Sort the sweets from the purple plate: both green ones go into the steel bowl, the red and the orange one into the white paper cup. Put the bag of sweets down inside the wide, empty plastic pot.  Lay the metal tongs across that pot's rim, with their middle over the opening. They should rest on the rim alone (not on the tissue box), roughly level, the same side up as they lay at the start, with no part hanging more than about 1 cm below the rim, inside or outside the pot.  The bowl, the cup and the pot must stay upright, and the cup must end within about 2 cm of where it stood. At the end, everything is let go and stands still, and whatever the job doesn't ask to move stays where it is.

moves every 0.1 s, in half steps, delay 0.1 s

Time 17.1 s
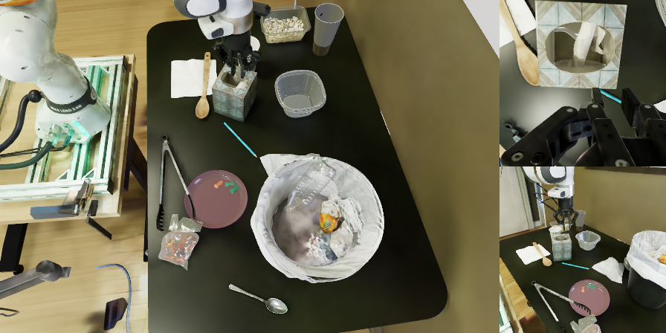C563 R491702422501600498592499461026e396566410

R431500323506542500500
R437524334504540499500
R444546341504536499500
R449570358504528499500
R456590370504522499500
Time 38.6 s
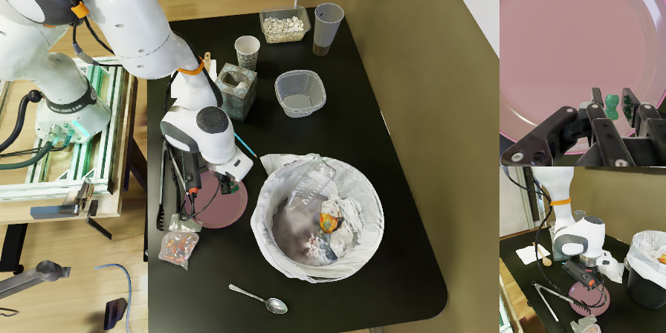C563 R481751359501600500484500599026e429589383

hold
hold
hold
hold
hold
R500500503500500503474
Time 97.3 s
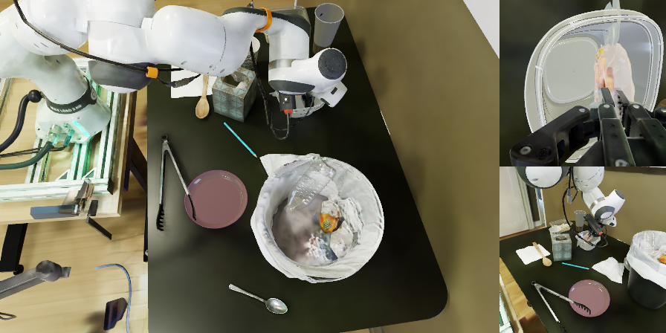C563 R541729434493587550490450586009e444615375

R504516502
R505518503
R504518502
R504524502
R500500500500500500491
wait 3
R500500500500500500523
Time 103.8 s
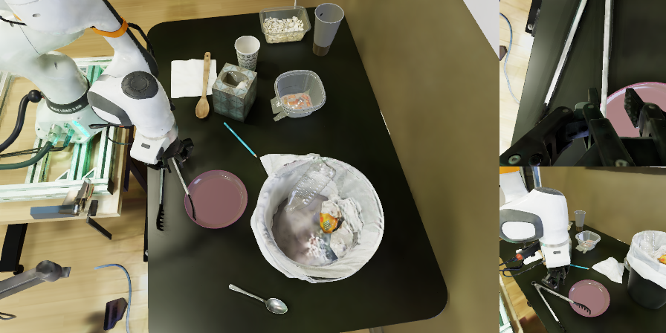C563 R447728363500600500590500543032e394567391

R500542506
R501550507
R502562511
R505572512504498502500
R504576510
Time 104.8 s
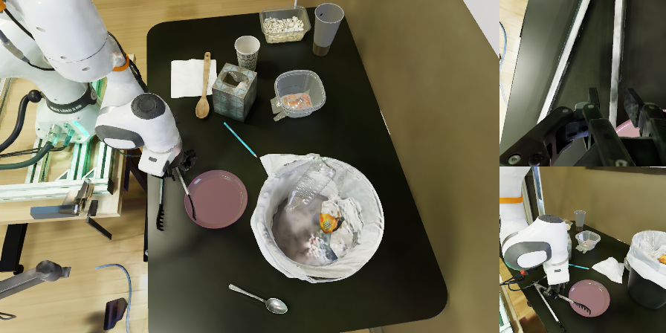C563 R446746365500600502590500543032e412578378

R503514500
R503504497
R501500499497500500468
R500500500497500500468
R499500501497498500471
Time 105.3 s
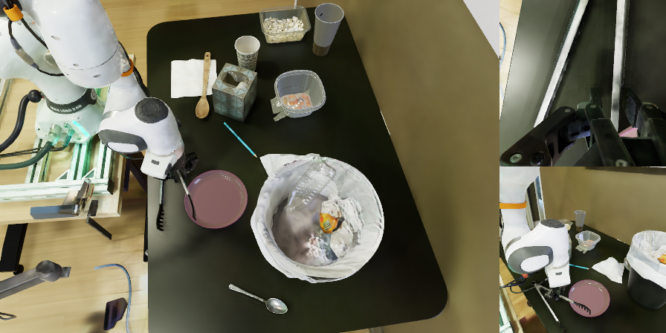C563 R446749365499600501590500543024e416581377

R500502503500498500481
R499502501500500500489
R500500500500500500491
R499500499500500500491
R500500500500500500491
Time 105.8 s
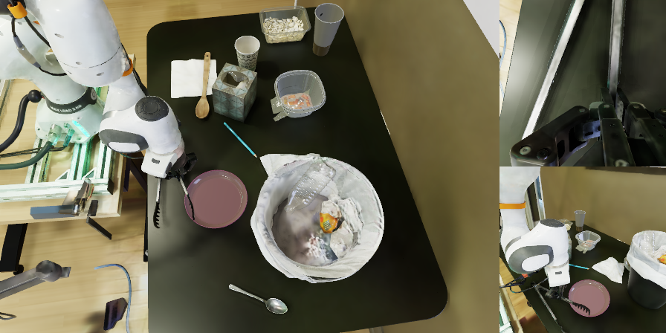C563 R446749365499600500590500544009e417581378

R500488500
R500476500
R500452500
R499428499
R492414494
R484406491
R474424491496498504491
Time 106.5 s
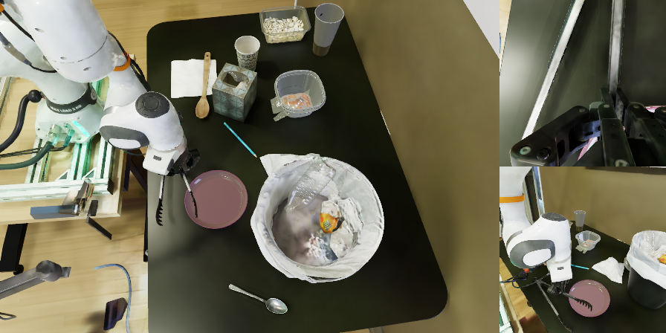C563 R450743366502600502591498542009e410578377

R469446495497496505491
R467468500497496505491
R469480501498496507491
R473484500498496507491
R476486497497496505491
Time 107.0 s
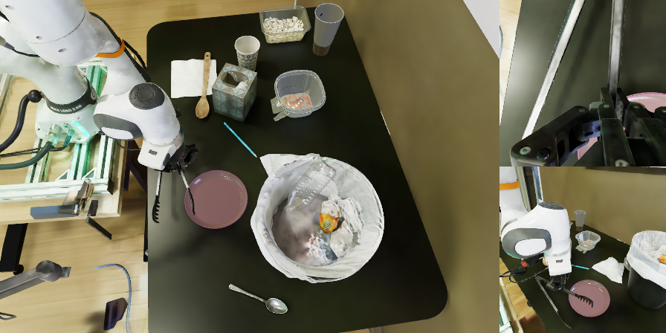C563 R449737365502600502591498542009e402572380

R480484496496496504491
R486488496
R492492497
R499496499
hold
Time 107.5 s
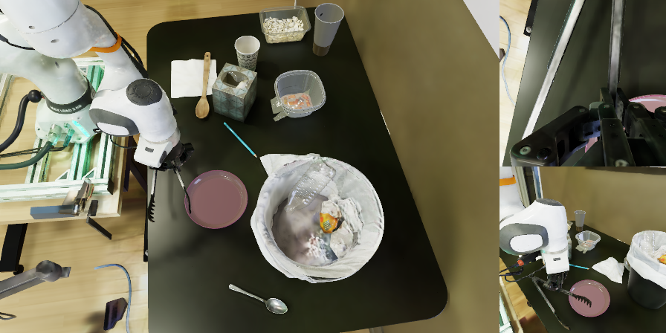C563 R446735365500600500590500544009e399571383

R503504500
R504504502
R504504502
R504504502
R503504500
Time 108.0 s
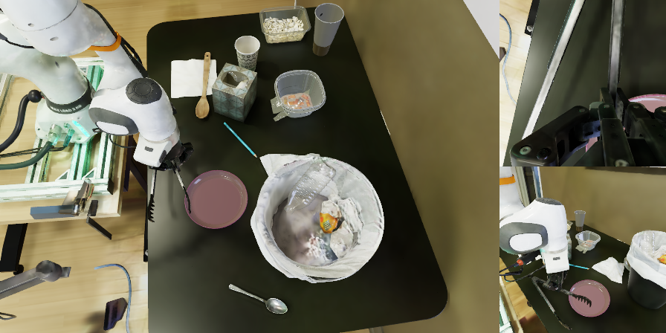C563 R446734365499600500590501544009e399570384

R503504500
R503504500
R503504500
R503504500
R503504500
R504504502
R504504502
R506502500
R504502499
R504500499
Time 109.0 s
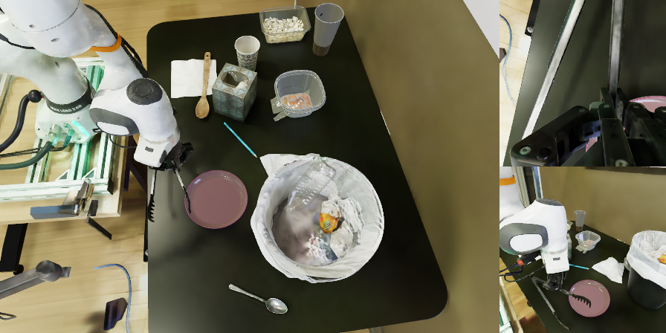C563 R446735365499600500590501544009e400571383

hold
hold
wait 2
R509488508
R516478512
R533454525503502500491
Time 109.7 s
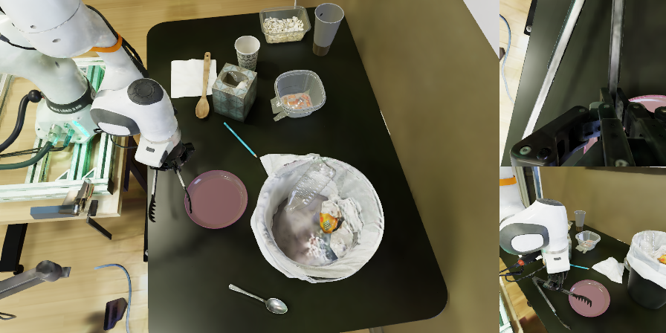C563 R447735365500600500590500544009e400570384

R541432531
R554402540
R561382547497496505491
R576370564497494505491
R589366576497494505491
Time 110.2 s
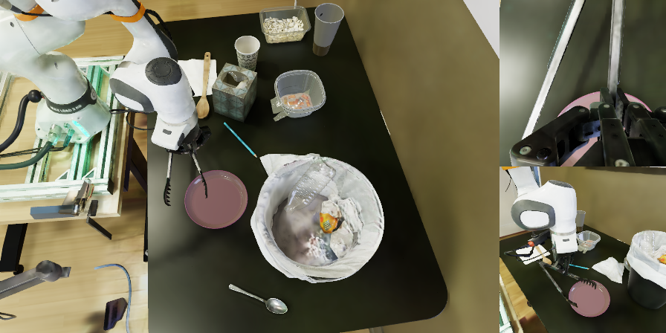C563 R460723375501600504591498541009e396567395

R607382590498496504491
R619400600501498504491
R628434611505502506491
R635460615508502506491
R645486617511502506491
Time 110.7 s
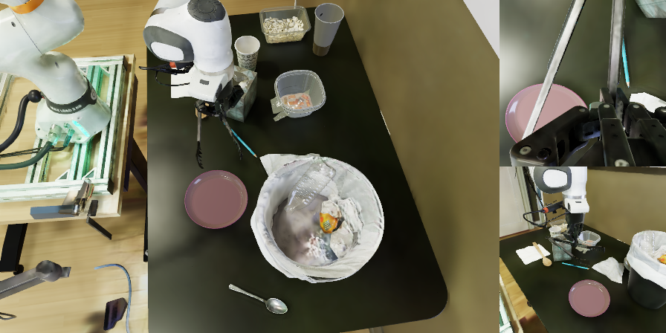C563 R483704392500600501590499544009e393565408

R652504622514504506491
R657516625515504508491
R660524625516504509491
R653532618515504511491
R645538609512504511491e651604467
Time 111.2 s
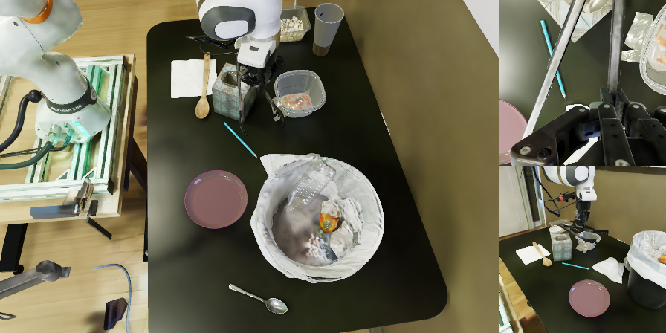C563 R511702415501600504590498544009e411573394

R636544598509502510491e639606494
R627546591506502510491
R620548586505500509491
R616550584504500507491
R601550571504500507491
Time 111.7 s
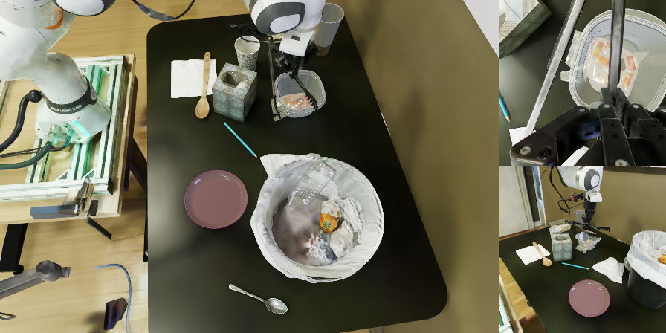C563 R532708432499600508590498542009e432588392

R587552562504502507491
R562556539503502506491
R543558524
R523556511
R512550505
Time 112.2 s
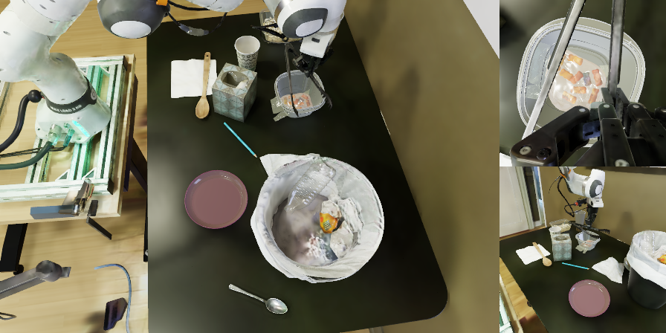C563 R546720442498600509591498542009e445605397

R510530505
R508512506
R507498507
R507492507
R504492507
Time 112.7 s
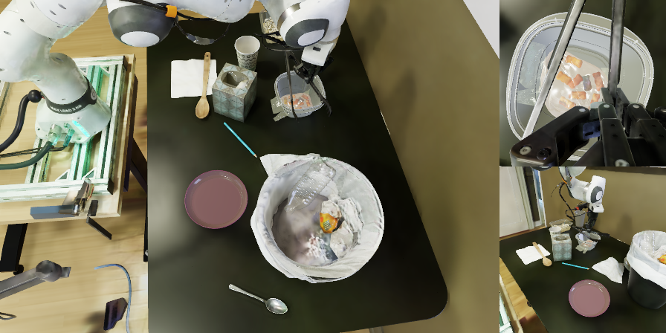C563 R547726442496600509591500542009e448610398

R504492507
R503494506
R500496503
hold
R494500500
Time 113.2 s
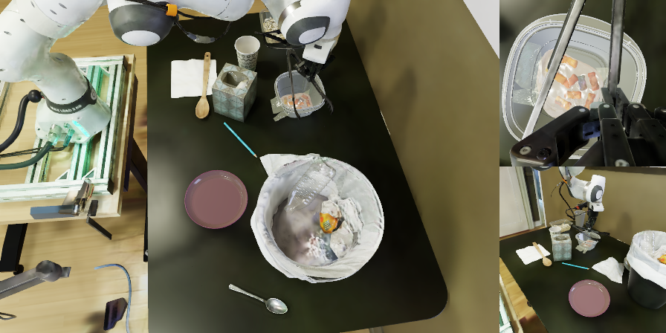C563 R548725443497600509591499542009e448610398

R494500500
R496500501
hold
hold
hold
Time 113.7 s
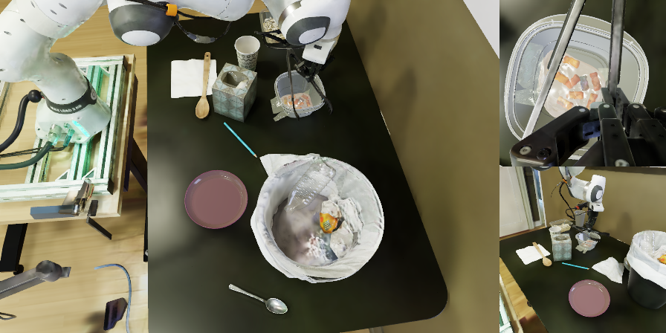C563 R548725443496600509591500541009e448610398

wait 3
R500506500
R501512501500496503491
R501514504
R503518503
R503520503
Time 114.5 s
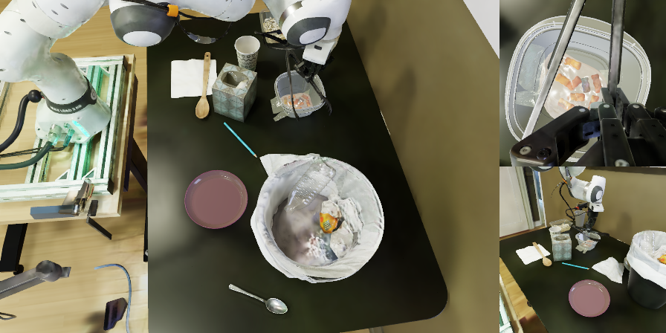C563 R547726443495599509591501542009e448611399

R503518500
R503518500
R506520500
R506518500
R506520500
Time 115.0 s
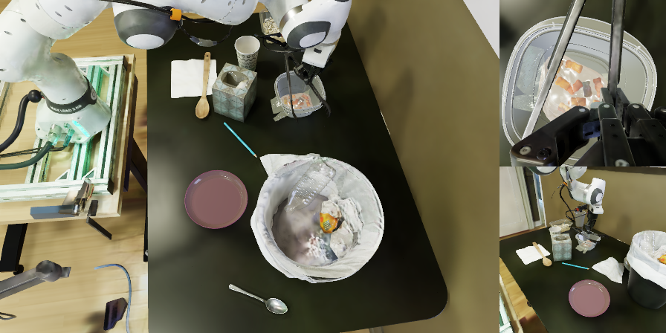C563 R547730443494599509591502542009e449613399

R507520502
R507522502
R507520502
R507518502
R506516500
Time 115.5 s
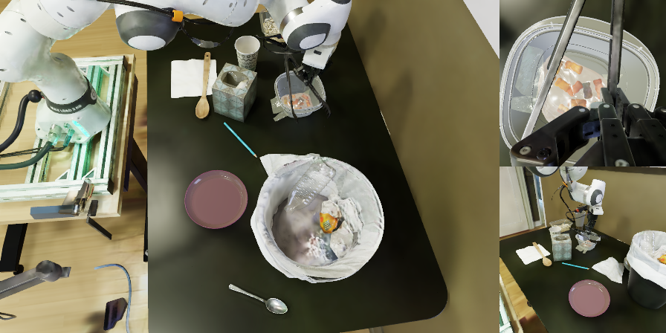C563 R547731443493599509591502542009e450614400

R506516500
R506514500
R500500500500500500491
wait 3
R500500500500500500523
R500498500500500500523
R500498500500500500522
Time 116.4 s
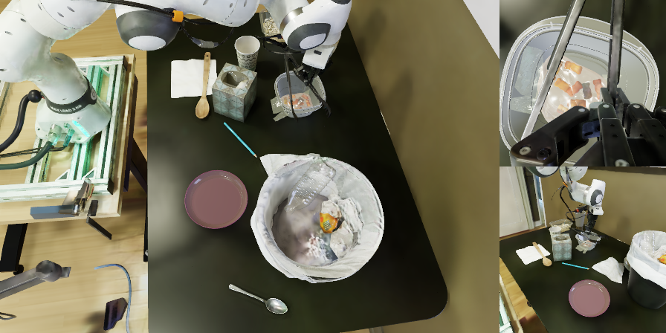C563 R547731443493599509591502542014e450614400

R500496500500500500513
R500496500
R500496500
R500476500
R500456500
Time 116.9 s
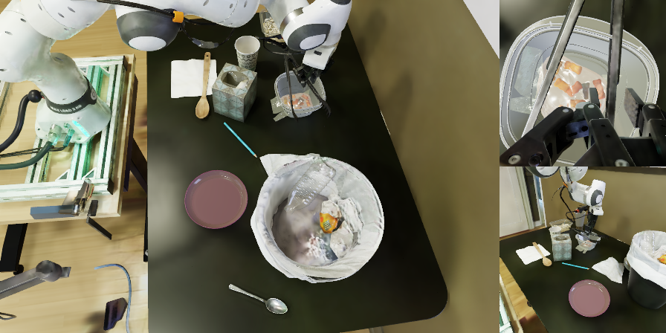C563 R547731443493599509591502542032e450614400

R497432500500500500506
R492412497499500501506
R486388494499500501519
R482374492500500503514
R481378493500500503521
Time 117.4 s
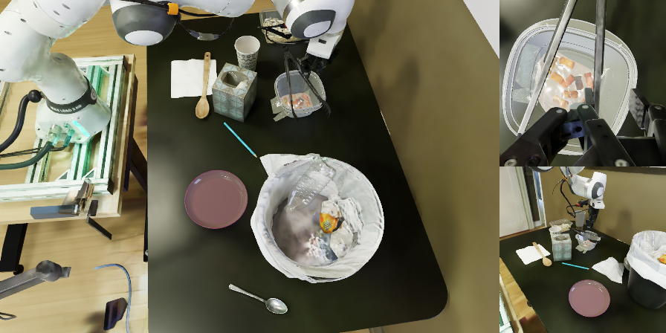C563 R550722444495599509591501542041e448611400

R479388492498500504512
R478426493498500504509
R478460493
R479484495
R480496496
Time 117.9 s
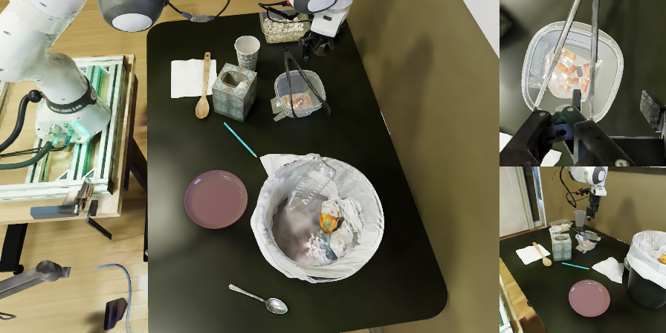C563 R550704444495600508591501542062e444603400

R480496496
R480496496
R483496496
R486494496
R489494497
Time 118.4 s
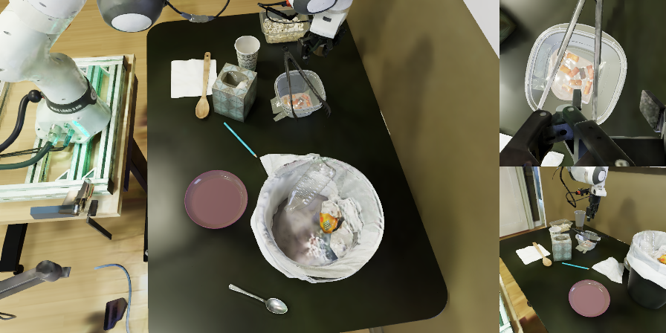C563 R548704444494599509591502542062e444603400

R490494498
R494494500
hold
hold
hold
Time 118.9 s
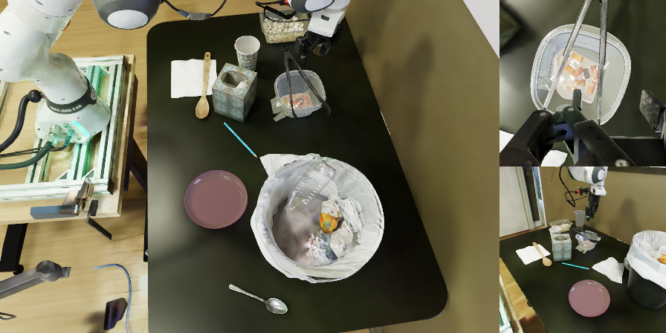C563 R547703443493599508591503542062e443601399

R503502500
R503502500
R503502500
R504502502
R503502503
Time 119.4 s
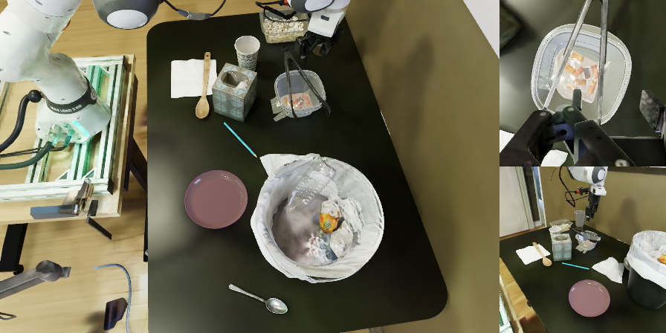C563 R547703443493599508591503542062e443601399

R503502503
R503502503
R504502502
R504502502
R504502502
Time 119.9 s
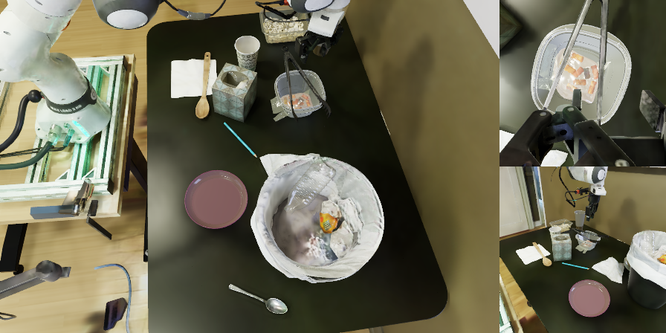C563 R547703443493599508591503542062e443601399

R504502502
R504502502
R504502502
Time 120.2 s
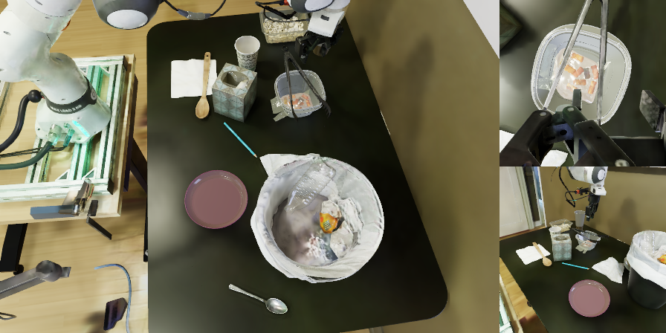C563 R547703443493599508591503542062e443601399

R504502502
R504502502
R504502502
R504502502
R504502502
R504502502
R504500502
R504500502
done
